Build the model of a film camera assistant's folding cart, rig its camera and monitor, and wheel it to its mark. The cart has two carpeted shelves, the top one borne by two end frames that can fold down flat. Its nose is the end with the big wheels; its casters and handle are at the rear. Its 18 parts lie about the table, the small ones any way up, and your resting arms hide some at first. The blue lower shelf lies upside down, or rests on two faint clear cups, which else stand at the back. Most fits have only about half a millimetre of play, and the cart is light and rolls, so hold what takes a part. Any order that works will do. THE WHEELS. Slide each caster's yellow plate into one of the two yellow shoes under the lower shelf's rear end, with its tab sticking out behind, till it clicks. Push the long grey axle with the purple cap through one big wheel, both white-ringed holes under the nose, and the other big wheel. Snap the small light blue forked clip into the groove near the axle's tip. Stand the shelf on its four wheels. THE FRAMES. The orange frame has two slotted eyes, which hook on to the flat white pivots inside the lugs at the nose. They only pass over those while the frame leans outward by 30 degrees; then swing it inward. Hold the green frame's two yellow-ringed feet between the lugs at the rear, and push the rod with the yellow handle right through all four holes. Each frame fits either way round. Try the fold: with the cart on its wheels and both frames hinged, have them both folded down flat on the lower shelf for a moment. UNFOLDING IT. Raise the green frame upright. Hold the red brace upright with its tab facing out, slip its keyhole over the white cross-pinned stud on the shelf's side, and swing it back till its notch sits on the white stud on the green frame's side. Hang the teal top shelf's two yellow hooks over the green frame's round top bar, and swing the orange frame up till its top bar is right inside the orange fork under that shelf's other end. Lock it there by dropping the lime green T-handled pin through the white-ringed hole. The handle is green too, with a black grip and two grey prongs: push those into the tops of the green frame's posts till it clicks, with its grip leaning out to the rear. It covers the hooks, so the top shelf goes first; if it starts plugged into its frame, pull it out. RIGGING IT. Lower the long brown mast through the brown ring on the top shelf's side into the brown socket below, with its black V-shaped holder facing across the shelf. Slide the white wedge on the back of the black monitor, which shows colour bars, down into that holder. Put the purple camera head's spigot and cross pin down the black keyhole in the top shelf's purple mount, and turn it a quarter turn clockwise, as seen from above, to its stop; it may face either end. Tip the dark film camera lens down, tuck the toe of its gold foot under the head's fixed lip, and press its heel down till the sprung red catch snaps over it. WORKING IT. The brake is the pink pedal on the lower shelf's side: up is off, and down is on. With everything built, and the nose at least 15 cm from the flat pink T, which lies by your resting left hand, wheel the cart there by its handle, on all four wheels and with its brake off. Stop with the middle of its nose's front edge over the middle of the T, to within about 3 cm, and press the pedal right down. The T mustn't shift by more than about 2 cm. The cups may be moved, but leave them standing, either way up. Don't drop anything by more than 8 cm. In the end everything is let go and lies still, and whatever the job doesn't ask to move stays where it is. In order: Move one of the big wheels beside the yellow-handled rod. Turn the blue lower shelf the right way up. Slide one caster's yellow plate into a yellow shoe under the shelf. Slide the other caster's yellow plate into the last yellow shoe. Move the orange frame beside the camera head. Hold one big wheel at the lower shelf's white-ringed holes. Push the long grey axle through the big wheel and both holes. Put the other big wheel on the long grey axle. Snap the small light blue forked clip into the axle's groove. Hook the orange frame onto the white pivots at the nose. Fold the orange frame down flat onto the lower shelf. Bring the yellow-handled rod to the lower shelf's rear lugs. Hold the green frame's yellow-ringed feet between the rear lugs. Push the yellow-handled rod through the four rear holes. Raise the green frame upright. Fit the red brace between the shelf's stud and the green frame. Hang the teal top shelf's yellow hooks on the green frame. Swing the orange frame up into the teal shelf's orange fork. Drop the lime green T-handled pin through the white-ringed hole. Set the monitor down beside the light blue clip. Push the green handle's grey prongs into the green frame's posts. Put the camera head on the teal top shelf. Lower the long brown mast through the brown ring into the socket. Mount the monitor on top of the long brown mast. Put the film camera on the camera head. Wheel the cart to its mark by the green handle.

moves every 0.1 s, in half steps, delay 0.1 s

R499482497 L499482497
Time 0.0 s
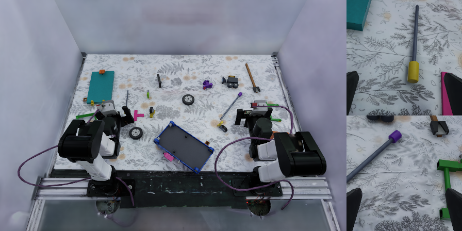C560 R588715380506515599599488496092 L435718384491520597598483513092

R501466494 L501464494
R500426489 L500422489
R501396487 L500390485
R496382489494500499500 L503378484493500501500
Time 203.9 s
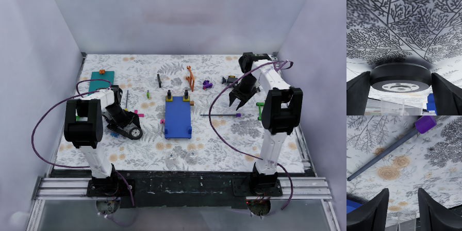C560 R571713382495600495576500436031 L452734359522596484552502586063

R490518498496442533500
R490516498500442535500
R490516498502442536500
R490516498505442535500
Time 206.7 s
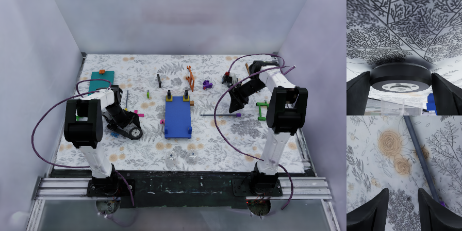C560 R564714378431572494533538587031 L452734359522596485552502586063

R478494510554466541500
R476496509555468539500
R476494511557468540500
R469506511553472538500
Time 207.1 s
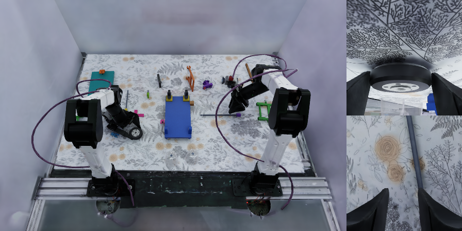C560 R563715378424565497515522596031 L452734359522596485552502586063

R465512511548476536500
R465516511540482533500
R466514514530488526500
R470508513523492523500
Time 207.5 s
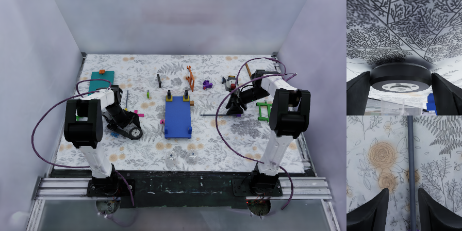C560 R561719378419559499504508600031 L452734359522596485552502586063

R471508511515496520500
R469510506512496518500
R467512501507498518500
R468514499505498518500
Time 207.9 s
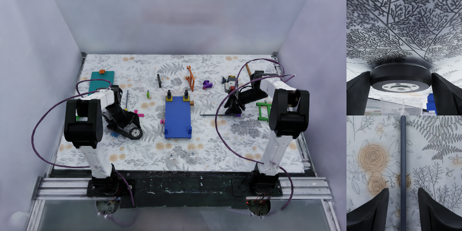C560 R559720380419558500502502600031 L452734359522596485552502586063

R472508499504500517500
R477504499501500518500
R480500496501502518500
R481498494499502517500
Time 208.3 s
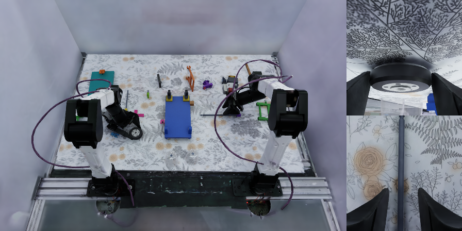C560 R558721381419558501501500600031 L452734359522596485552502586063

R481500494499502517500
R481496494499500517500
R483496495499500517500
R486494498501500513500
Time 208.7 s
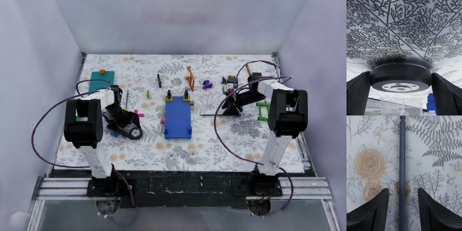C560 R557722380417555501502500600031 L452734359522596485552502586063

R490496498500500509500
R496498500
hold
hold
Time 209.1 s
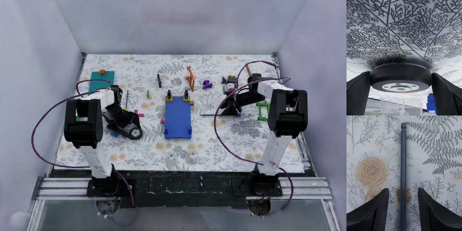C560 R555721380414551501502500600031 L452734359522596485552502586063

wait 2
R493514501
R482526501
R483526499
R479532498
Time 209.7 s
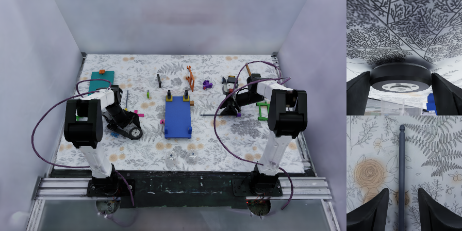C560 R553723380414551501501499600031 L452734359522596485552502586063

R482530501
R484532502
R485532500
R488528502
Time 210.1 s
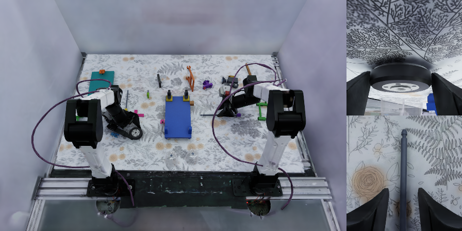C560 R551725380414551501501499600031 L452734359522596485552502586063

R490528502
R491528500
R488532497
R486532496494502499500
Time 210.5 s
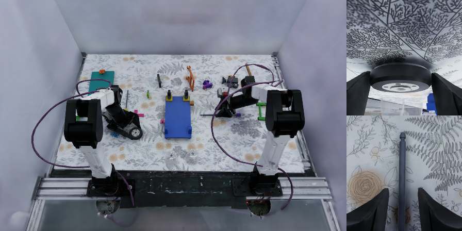C560 R549727380414551502501498600031 L452734359522596485552502586063

R490528498494502498500
R496522498
R500518500
R502516496
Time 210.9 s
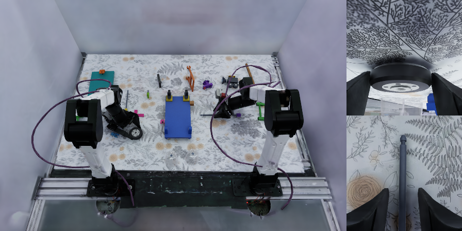C560 R548728380414551502501498600031 L452734359522596485552502586063

R502518496494502498500
R502518496494502498500
R502516496
R502512496
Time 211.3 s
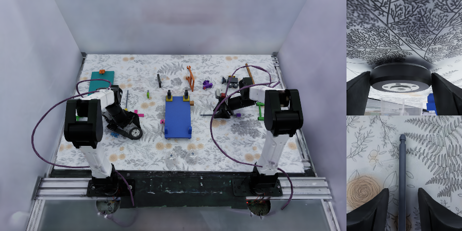C560 R548729380414551502502500600031 L452734359522596485552502586063

R501506498
hold
hold
hold
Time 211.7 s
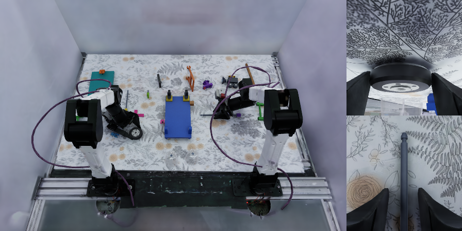C560 R548730380414551501502501600031 L452734359522596485552502586063

R502502501501500498468
R502502501501500498468
R502500501500500500480
R503500499500500500493
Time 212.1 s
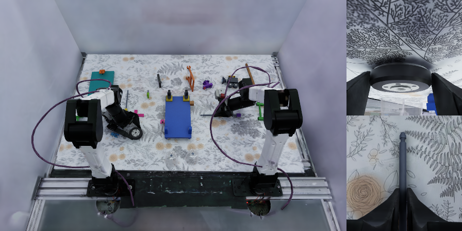C560 R548730380414552502502500600008 L452734359522596485552502586063

R501500498500500500493
R501500498500500500493
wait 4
R501482498 L500482500
R501462498 L500462500
R512436472 L504424500503500499490
R521412446 L508390501506500501490
R528404429 L511380496507498499490
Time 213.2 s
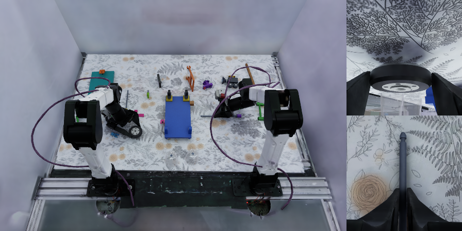C560 R548727376415552500502503600008 L452726361522597488552499585063

R531414418 L514386487504498500490
R532434416 L516400479501498498490
R523460436 L514434478
R518466434 L514432482496498498490
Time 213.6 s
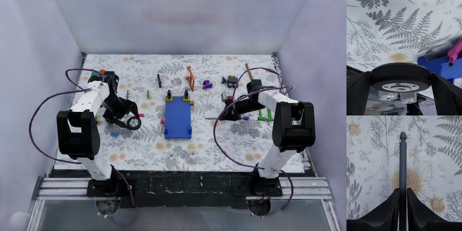C560 R552716365415552502502501600008 L453709361522597495553493585063

R518468429500498504493 L517426486499498497490
R518464412 L522410490503500497490
R515464435502498505493 L519426491
R494486463504496506493 L524426489509506495490
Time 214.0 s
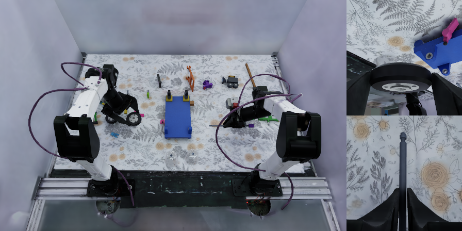C560 R555713354415552501502501600008 L455698362522598499553489584063

R474510489503496508493 L530428487510510491490
R464526498500496509493 L535426489513514490490
R461522520505498509493 L544430493521524487490
R459516543505500509493 L549442493526532485490
